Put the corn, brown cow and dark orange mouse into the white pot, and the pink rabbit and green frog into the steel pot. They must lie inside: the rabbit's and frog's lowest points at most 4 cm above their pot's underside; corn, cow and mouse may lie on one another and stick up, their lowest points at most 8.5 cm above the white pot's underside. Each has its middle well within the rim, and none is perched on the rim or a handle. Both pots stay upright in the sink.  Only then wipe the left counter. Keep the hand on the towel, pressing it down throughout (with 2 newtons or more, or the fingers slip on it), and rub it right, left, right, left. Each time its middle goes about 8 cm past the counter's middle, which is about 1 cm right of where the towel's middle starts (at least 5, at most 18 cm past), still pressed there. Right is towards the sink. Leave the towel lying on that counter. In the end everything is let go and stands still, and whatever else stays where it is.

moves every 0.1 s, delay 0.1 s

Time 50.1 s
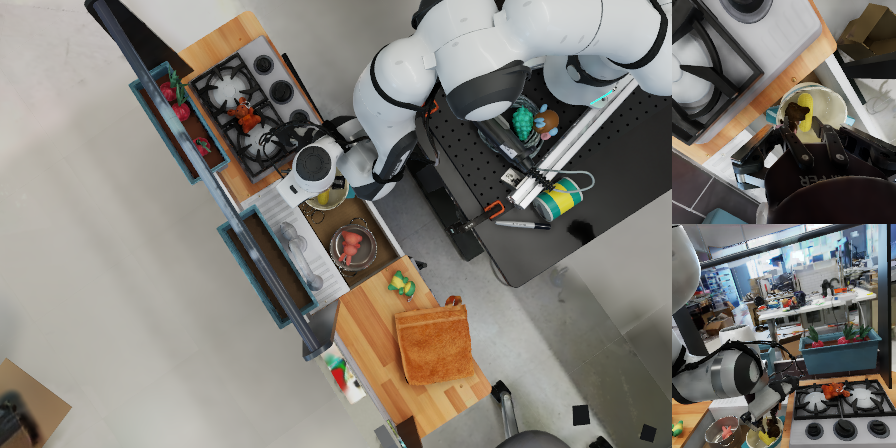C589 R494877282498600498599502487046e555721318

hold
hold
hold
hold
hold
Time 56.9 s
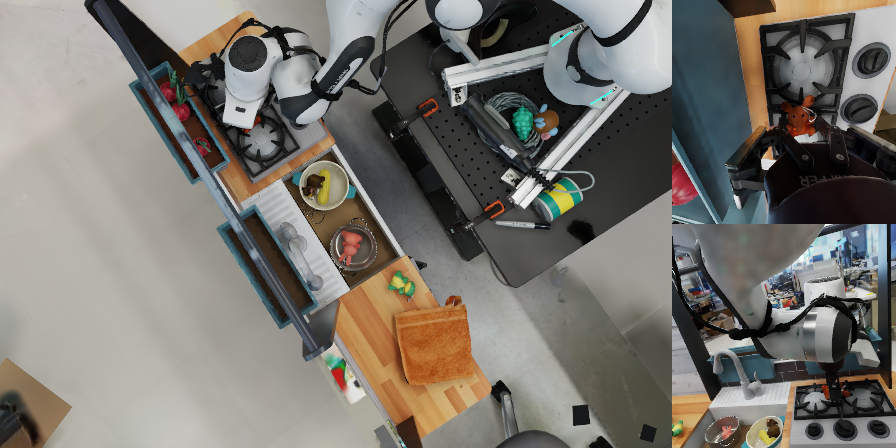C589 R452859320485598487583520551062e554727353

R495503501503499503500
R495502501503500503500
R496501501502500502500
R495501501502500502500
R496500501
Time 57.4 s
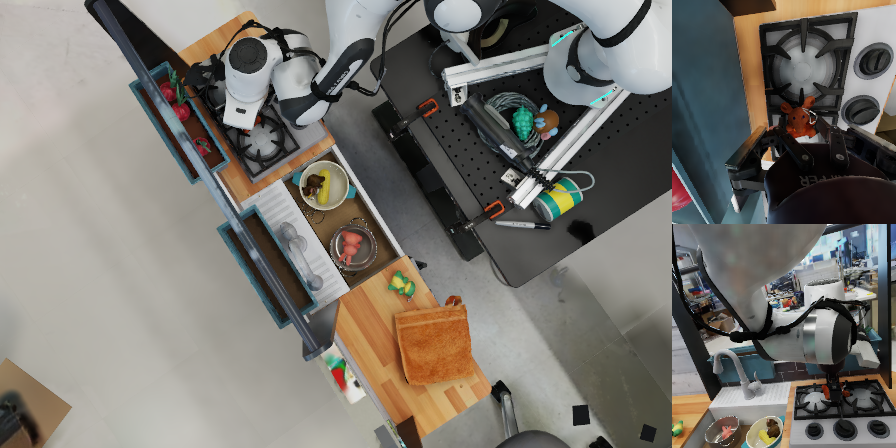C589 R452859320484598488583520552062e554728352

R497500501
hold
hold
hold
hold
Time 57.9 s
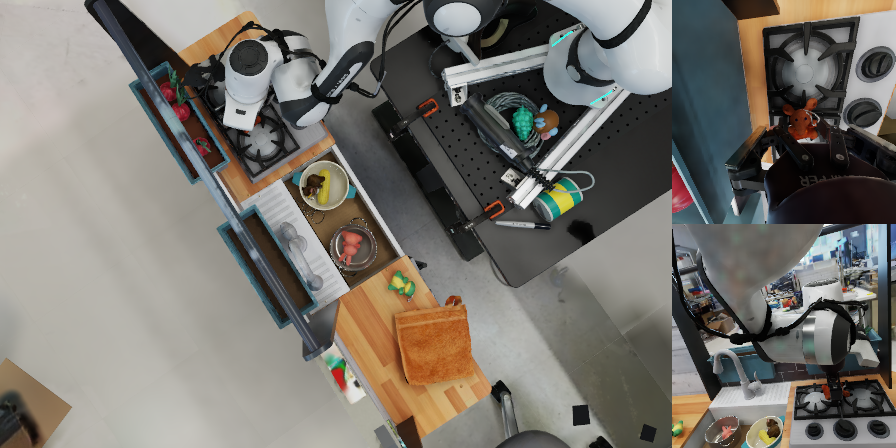C589 R451859320483598489582521553062e553728351

hold
hold
R501500500500500500460
R501500500500500500460
R501500500500500500460
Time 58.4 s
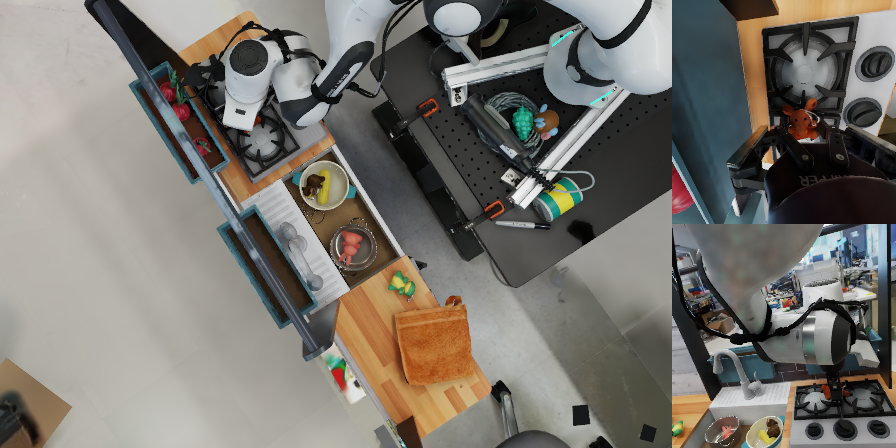C589 R451859320483598489583521552049e553728351

R501500500500500500460
R501500500500500500461
R501500500500500500464
R501500500500500500464
R501500500500500500464
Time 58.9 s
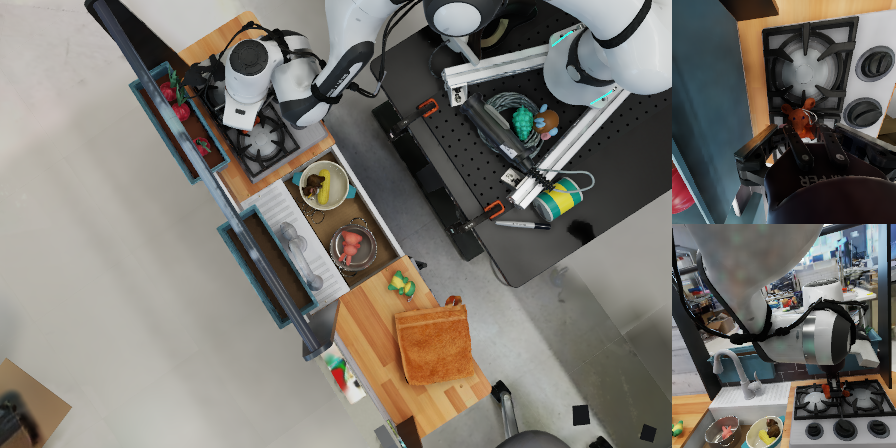C589 R451859320482598489583521552036e553727351

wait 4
R502492500
R503485500
R506472501
R508461502
R510460503
R512463503
R512474502
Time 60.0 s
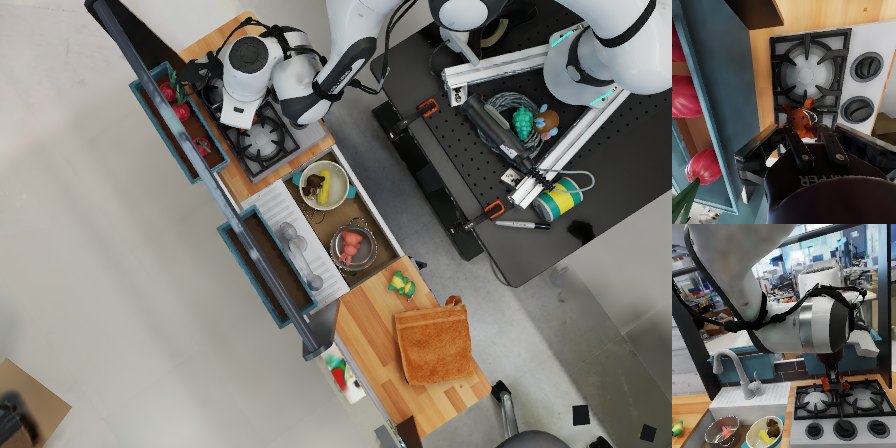C589 R450850321481598490583522552036e554722352

R512484500
R511491499
R509494498
R507494498
R505493498
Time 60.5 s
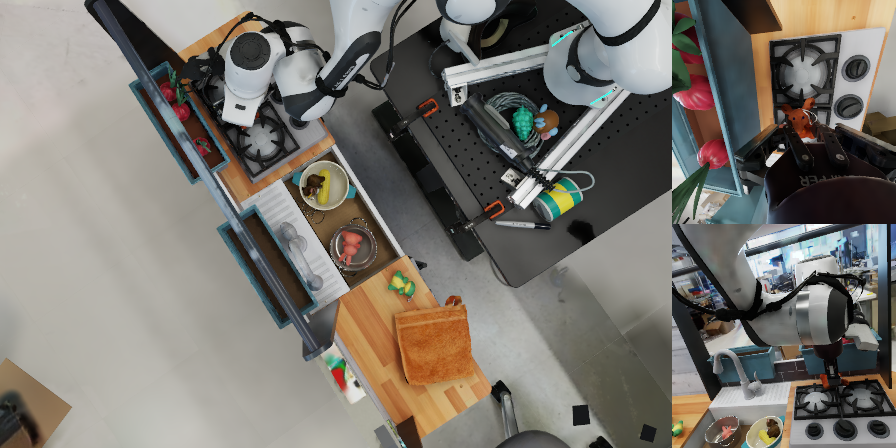C589 R452848321482598490583521552036e555717352

R504493499
R503495500
R503497501
R503500501
hold
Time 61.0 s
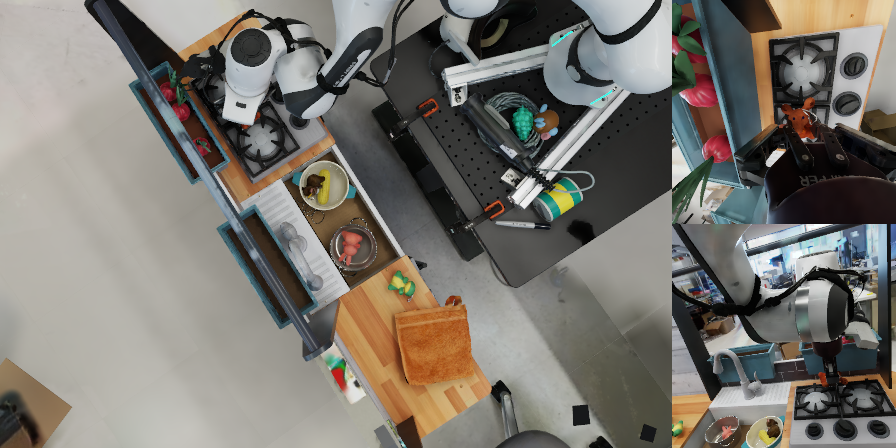C589 R453846321482598489583521552036e556716354

hold
hold
hold
hold
hold
hold
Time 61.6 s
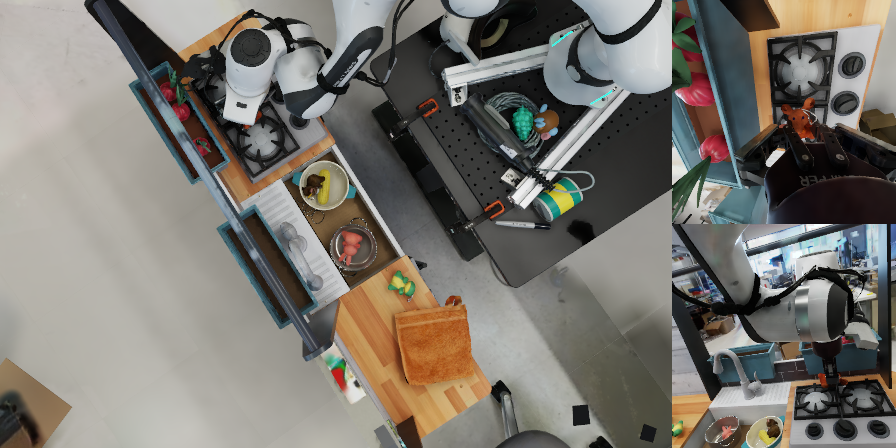C589 R453846321483598489583520552036e556715353

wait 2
R509501491501504499490
R519503482501508497490
R530503473502513496490
R536503469503515495490
R538501469504517496490
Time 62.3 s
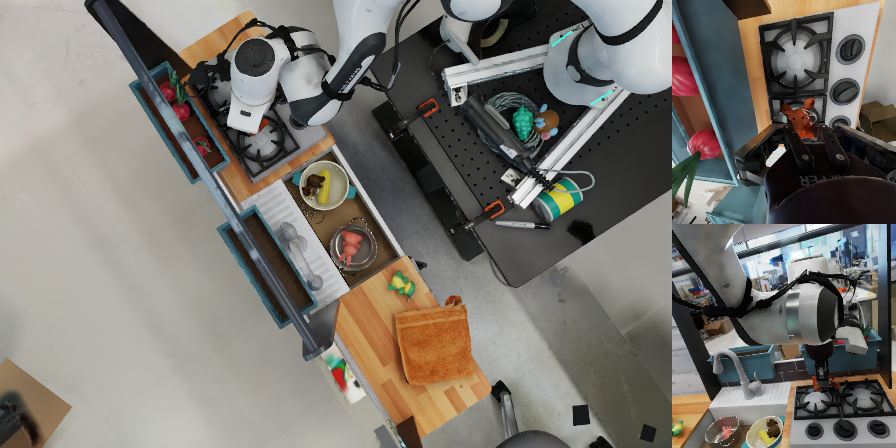C589 R460848314487599490588516545036e556713350

R529498479503514498490
R529497480503515498490
R530497481503516498490
R534499477503518498490
R527498481502514499490
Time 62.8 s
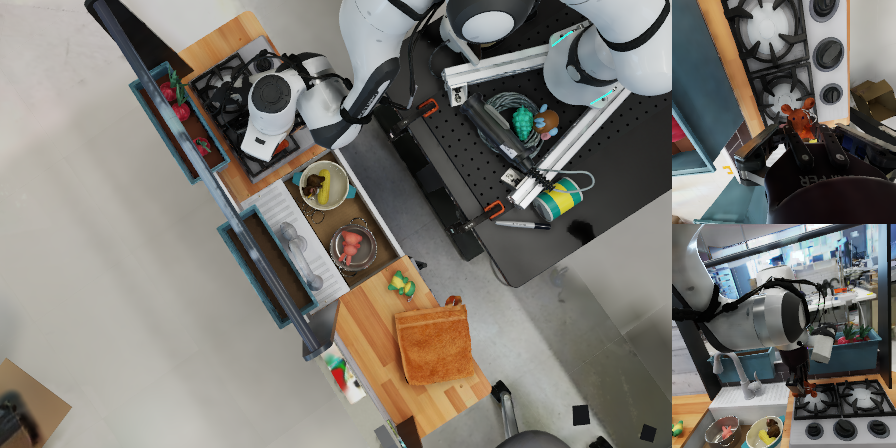C589 R472850304492600495595509531035e556708342

R528498478502514499490
R529498477502516498490
R533499475502518498490
R526498480502514499490
R527499479502515498490
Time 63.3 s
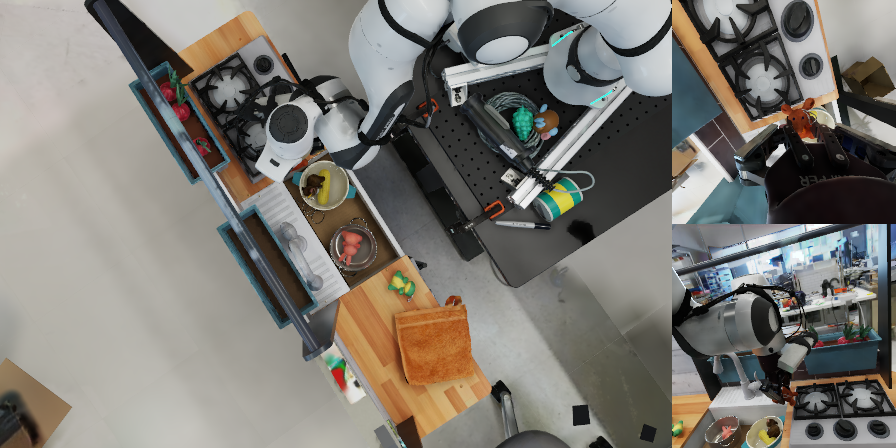C589 R484851294497600499599503516035e558704333

R529500478502516498490
R533502475502518497490
R526501481502514498490
R525507481503513499490
R524514482503513499490
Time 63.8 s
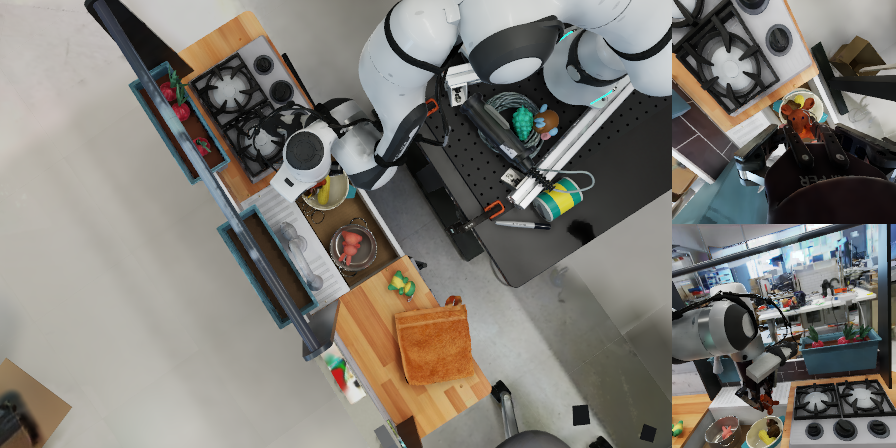C589 R495853284502600500600498500035e559702326

R520515486502511499490
R515525488501508500490
R509536491501506501490
R503544494500504502490
R497546495499504503490
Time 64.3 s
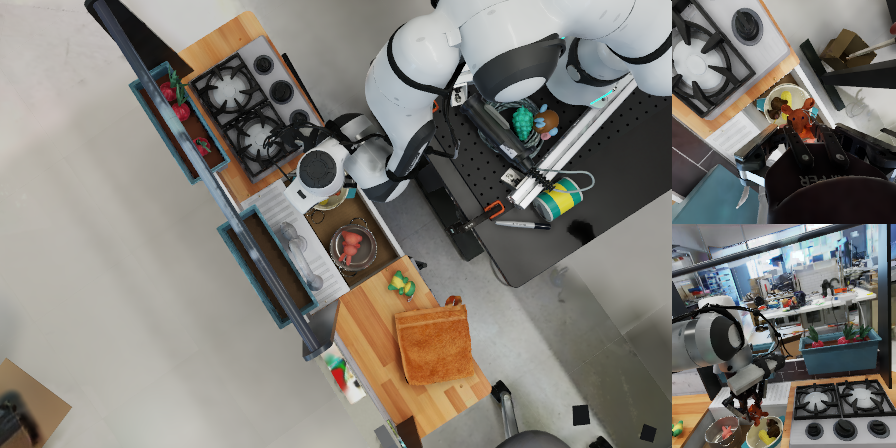C589 R503860281506600503600494493035e559705321

R492543495499503503490
R489532496499503504490
R487526495500502504490
R487523495500502504490
R488521495500502504490
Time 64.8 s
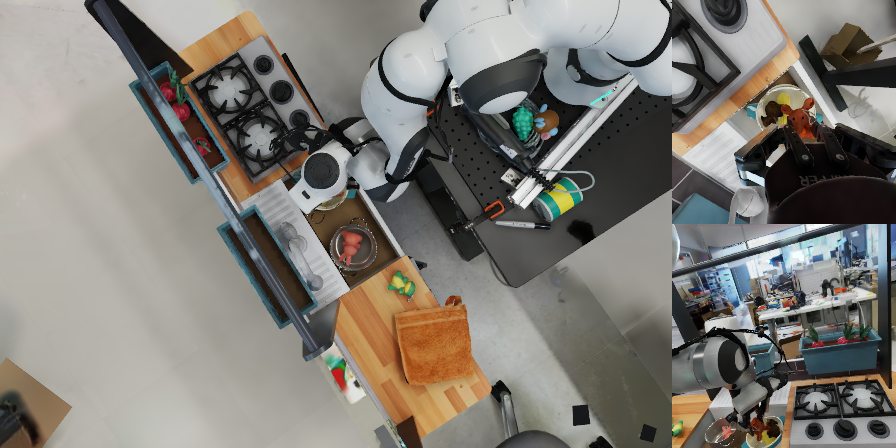C589 R504870281506600502599494492035e557713319

R489520495500502504490
R490520496500502504490
R490517496500502504490
R491517496500502504490
R491517496500502504490
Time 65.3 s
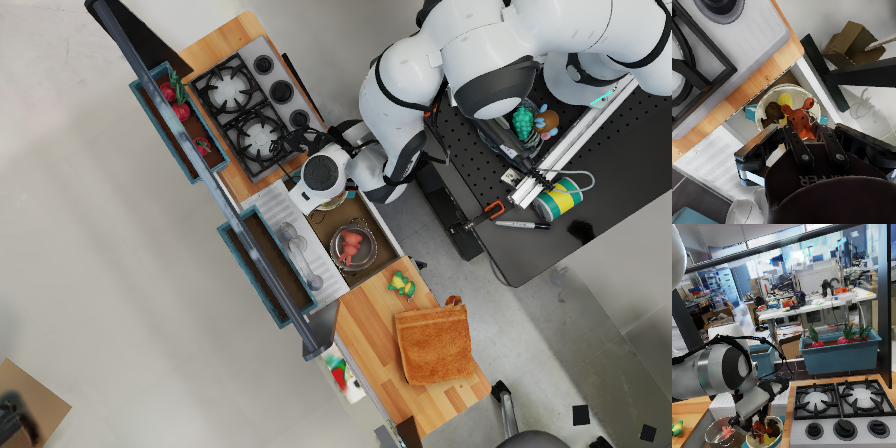C589 R504874281506600502600494492035e556716318

R491516496500502503490
R491514496500502503514
R491511496500502504514
R491509497500502504514
R491508497500502504508
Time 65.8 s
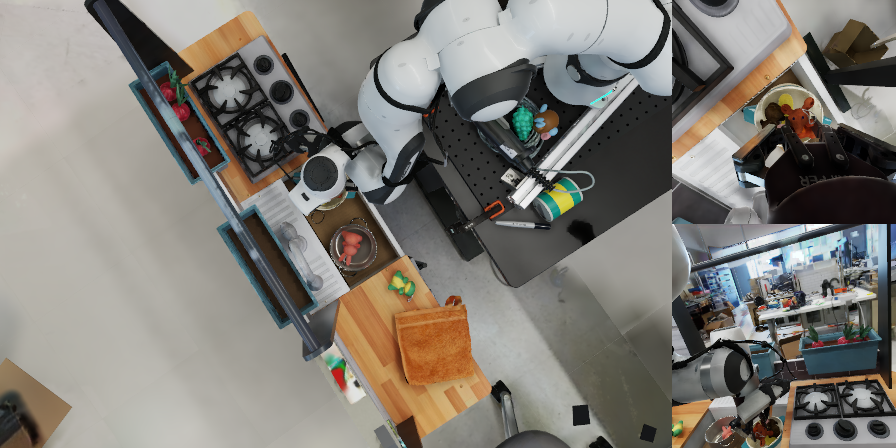C589 R503876281505600502599495491049e556719317

R493507497500501503500
R496506498
R497503499
hold
hold
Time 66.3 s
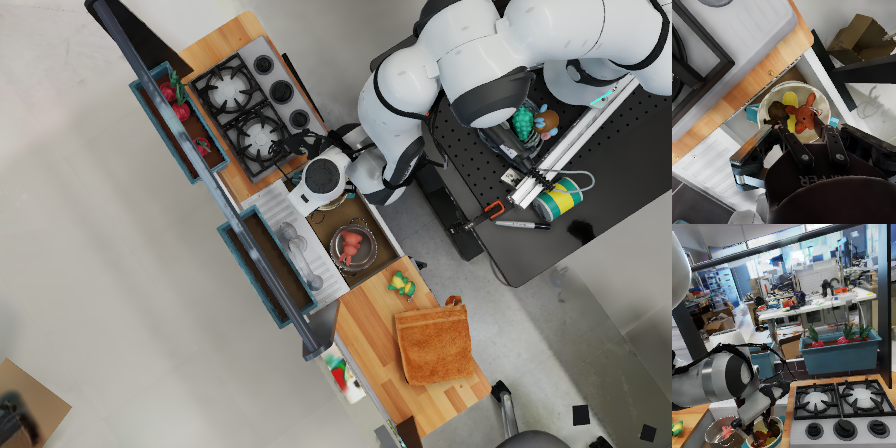C589 R501878280503600502600497490049e556721316

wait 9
R502499501
hold
R502499501
R502499501
R502499501
hold
hold
hold
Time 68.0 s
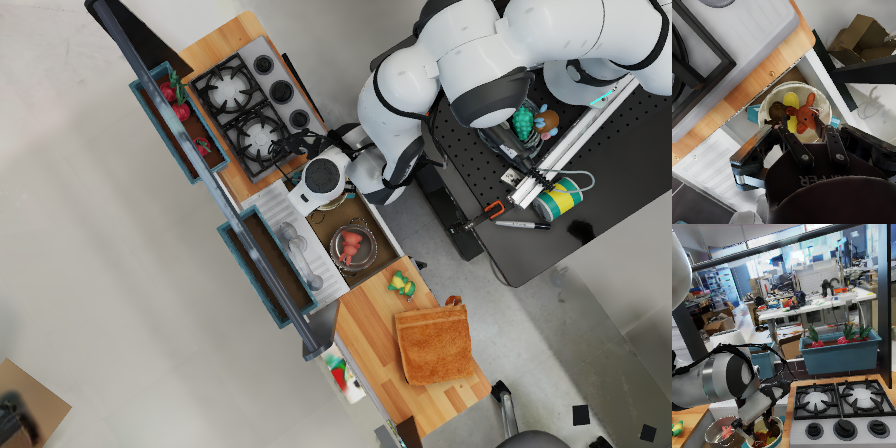C589 R501878280503600502600497491049e556720316

hold
R500498499
R500486499
R500474499
R500462499499508500500
R502454499499516500500
R508454495499523499500
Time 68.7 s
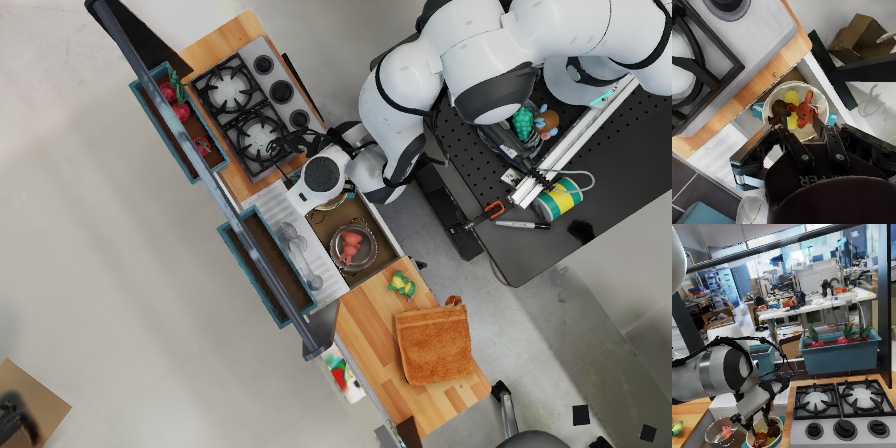C589 R499871280501600501599499485049e557714316

R515456489499526498500
R524466479499527498500
R529474472500527498500
R532483466500527499500
R532489463500527499500
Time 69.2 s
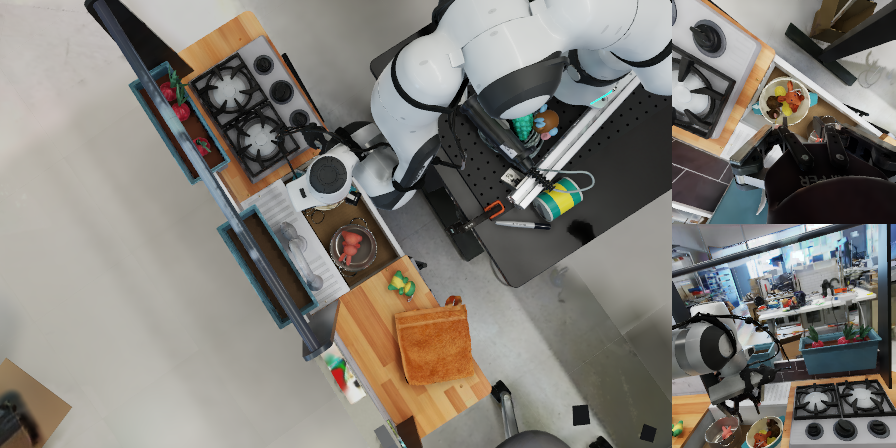C589 R506858273502600499588498453049e562703314

R530493465501528500505
R527495467501528501505
R525496467501528501505
R524496467500528501500
R524496466500528501500
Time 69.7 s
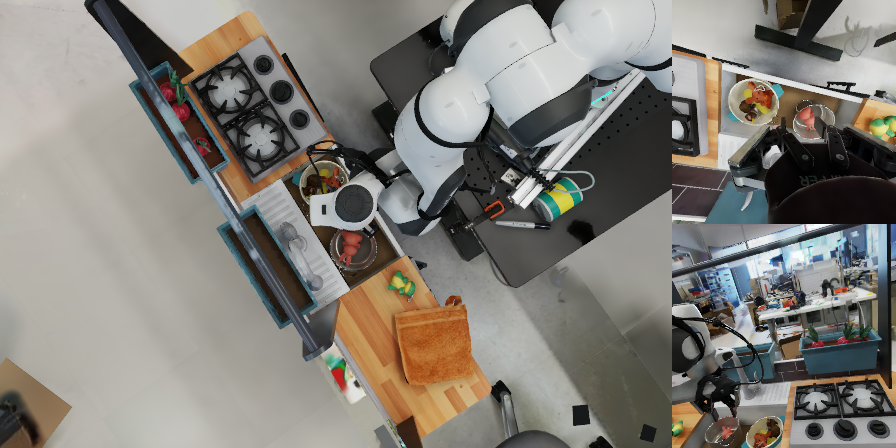C589 R517856259502600498567497426055e568699303

R524495467500527501500
R524495466501527501500
R524495466501528501500
R524496465501528502500
R524496465500528502500
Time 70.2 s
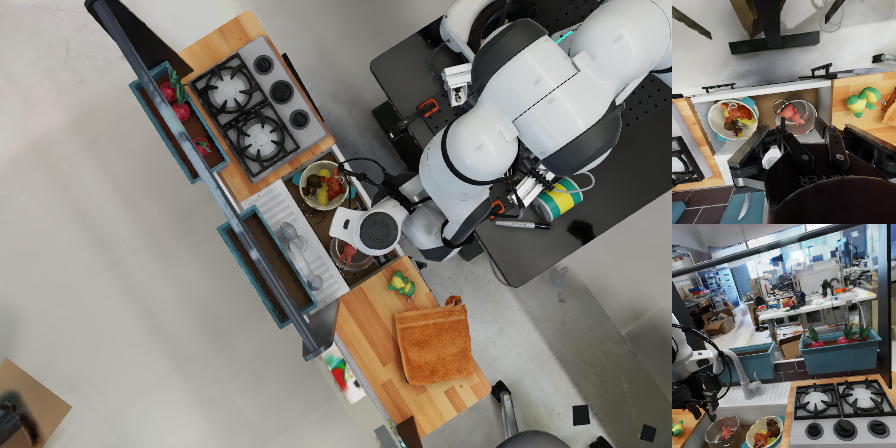C589 R527855246500600497538497407055e576698292

R525497465500527502500
R524497465500527501500
R524496465500527501505
R523496466500527501505
R515497474500520501500
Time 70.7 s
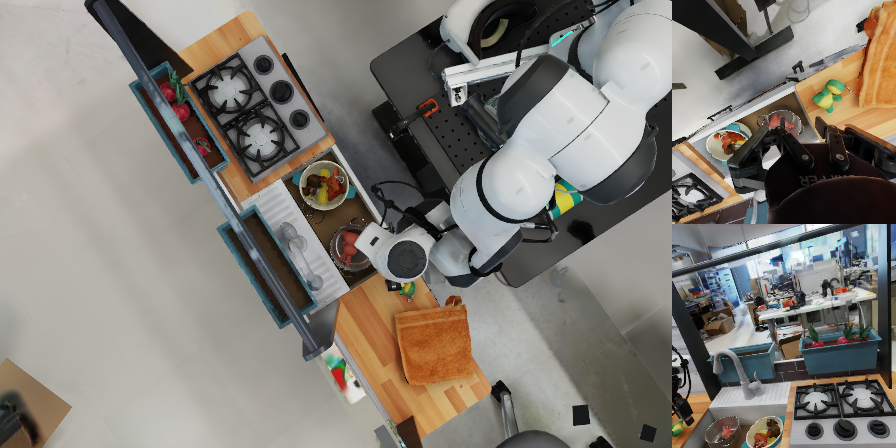C589 R538854233498600496504496400060e585697283

R513498476500517501500
R510499479500516501500
R509499479500515501500
R508499480500513501500
R508500481501511500500
